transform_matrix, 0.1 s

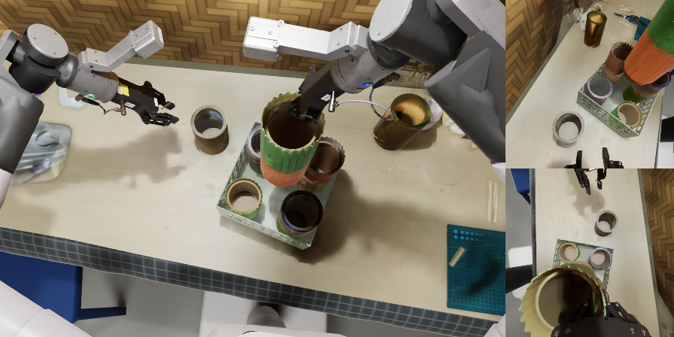R 442 15 461, 6 36 -93, 99 -14 1, 10. L 478 265 312, 8 -59 -80, -93 -34 16, 30. Camera 173 61 1010, 27 3 -96, 10 -100 0
right matrix: 0.129 0.990 0.056 0.442 0.923 -0.141 0.357 0.015 0.361 0.006 -0.932 0.461; gripper: 0.010
left matrix: 0.367 -0.926 0.082 0.478 -0.733 -0.343 -0.588 0.265 0.573 0.156 -0.805 0.312; gripper: 0.030

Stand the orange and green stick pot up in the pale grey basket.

right matrix: 0.129 0.990 0.056 0.442 0.923 -0.141 0.358 0.014 0.363 0.006 -0.932 0.456; gripper: 0.000
left matrix: 0.368 -0.926 0.083 0.478 -0.732 -0.343 -0.588 0.265 0.573 0.156 -0.805 0.312
